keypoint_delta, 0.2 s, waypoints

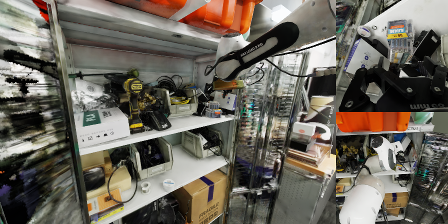R 283 86 781, 9 80 59, -100 7 6, 83. Camera 529, 0 22 98, 100 -1 0

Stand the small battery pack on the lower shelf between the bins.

R502521521494500502503497502
